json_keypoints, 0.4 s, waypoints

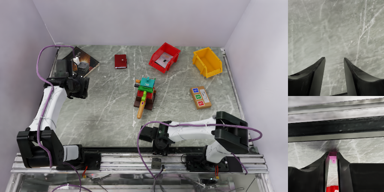R 111 -83 14, 8 -2 -100, 9 100 -2, 16. L 297 303 150, 54 -14 -83, -24 -97 0, 37. Camera -200 28 953, 52 -3 -85, 0 -100 3
{"right": {"points": [101.1, -79.8, 133.0, 109.5, -100.8, 13.8, 112.9, -64.8, 13.2]}, "left": {"points": [231.3, 319.9, 249.3, 289.6, 275.2, 150.2, 303.6, 330.8, 150.0]}}

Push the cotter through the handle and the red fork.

{"right": {"points": [116.0, -81.9, 185.3, 118.8, -84.8, 64.9, 122.1, -65.1, 66.2]}, "left": {"points": [232.3, 319.1, 249.9, 290.1, 274.0, 150.5, 304.8, 330.4, 150.6]}}
